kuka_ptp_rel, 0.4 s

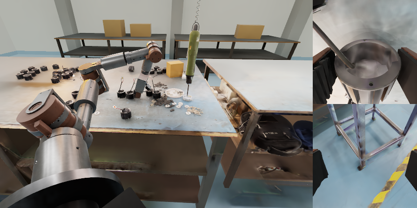R joints -101 77 113 -100 26 45 -11, 673 -469 -340, 77 0 -64, 0 -100 0, 72. L joints -20 18 5 -93 -82 116 20, 562 706 45, -7 35 -93, -76 -63 -18, 51. Torso joints 232. Base. Head 49 31. Camera 122 55 437, 57 64 -51, 75 -66 0

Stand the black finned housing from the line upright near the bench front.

L: PTP_REL {A1 -1.99, A2 1.98, A3 -0.66, A4 1.01, A5 -1.21, A6 2.56, A7 -0.62}
L: GRIP(46.0)
